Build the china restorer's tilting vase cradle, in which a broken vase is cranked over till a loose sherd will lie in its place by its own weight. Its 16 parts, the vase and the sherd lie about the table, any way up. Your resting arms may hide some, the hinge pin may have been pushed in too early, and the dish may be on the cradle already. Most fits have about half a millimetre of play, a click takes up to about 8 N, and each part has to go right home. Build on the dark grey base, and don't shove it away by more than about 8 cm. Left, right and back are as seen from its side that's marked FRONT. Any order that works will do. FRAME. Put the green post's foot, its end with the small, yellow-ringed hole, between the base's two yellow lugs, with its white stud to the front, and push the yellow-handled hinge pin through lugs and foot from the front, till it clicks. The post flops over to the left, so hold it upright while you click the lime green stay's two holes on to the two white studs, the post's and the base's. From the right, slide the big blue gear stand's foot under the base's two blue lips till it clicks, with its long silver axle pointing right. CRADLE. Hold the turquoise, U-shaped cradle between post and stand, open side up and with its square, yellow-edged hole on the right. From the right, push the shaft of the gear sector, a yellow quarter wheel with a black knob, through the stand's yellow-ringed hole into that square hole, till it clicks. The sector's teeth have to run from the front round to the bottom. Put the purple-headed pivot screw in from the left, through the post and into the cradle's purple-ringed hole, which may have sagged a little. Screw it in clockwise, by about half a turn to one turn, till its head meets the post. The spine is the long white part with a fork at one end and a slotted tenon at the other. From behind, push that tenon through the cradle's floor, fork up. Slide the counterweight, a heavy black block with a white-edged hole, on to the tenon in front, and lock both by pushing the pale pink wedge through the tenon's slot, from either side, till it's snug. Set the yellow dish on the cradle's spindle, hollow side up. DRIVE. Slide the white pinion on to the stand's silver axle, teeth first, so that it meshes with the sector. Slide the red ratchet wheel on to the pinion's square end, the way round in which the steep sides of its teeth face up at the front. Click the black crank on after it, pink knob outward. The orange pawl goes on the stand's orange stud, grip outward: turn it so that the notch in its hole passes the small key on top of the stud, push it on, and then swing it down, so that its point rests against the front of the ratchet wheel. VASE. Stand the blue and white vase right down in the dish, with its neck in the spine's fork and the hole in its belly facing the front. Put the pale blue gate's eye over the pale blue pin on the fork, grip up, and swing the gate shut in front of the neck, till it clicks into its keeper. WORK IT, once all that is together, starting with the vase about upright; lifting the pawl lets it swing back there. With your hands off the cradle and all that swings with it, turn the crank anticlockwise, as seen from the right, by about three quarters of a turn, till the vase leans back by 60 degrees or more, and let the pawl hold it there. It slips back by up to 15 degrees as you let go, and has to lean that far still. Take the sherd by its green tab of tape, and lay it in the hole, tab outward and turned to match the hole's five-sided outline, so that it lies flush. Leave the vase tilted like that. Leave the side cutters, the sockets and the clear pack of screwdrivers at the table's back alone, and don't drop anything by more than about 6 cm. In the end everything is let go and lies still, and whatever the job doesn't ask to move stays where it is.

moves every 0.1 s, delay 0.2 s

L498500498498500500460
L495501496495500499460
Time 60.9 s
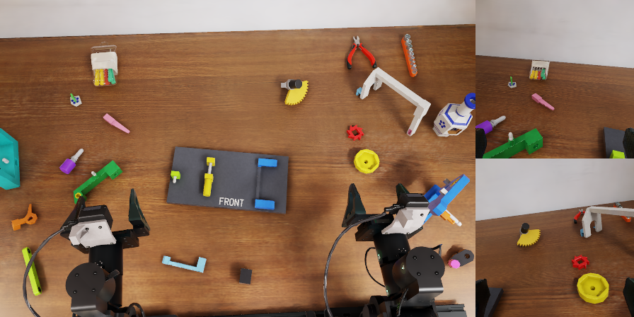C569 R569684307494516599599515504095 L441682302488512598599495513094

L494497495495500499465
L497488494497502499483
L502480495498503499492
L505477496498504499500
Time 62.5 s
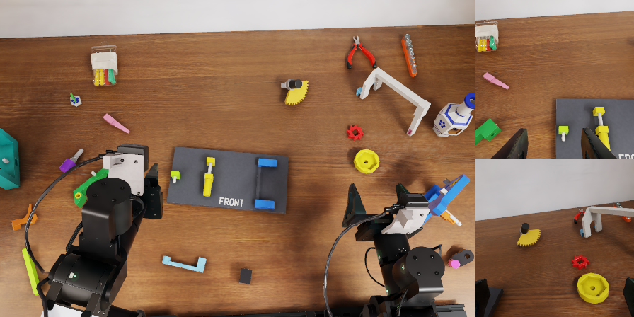C569 R569684307494516599599515504095 L462671314509555583599498490038

L516515514487504500500
L512508511491503499500
L508512505490504496500
L505516502488504493500
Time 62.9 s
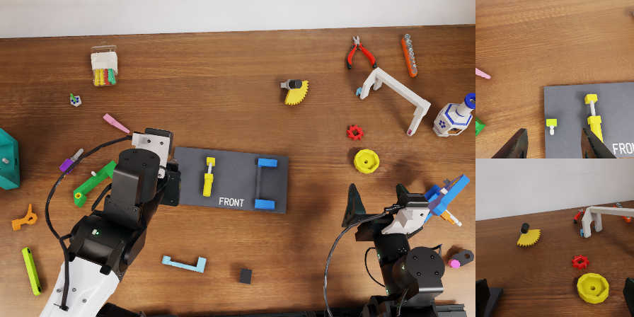C569 R569684307494516599599515504095 L468680318510569572599501485038

L505512502490504493500
L502516500489504492500
L498518497488505491500
L497516497489504493500
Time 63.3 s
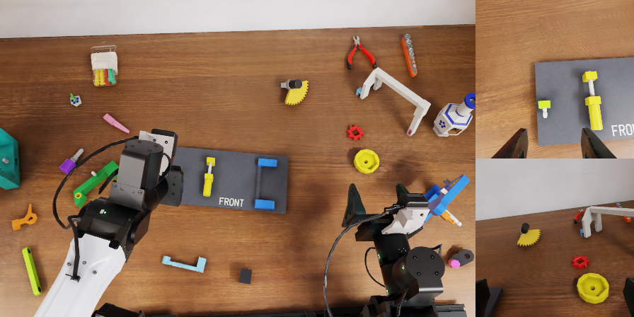C569 R569684307494516599599515504095 L468689318514579559598495483038

L493518498489508494500
L486520498488510494500
L485518500489510495500
L482509507494515497500
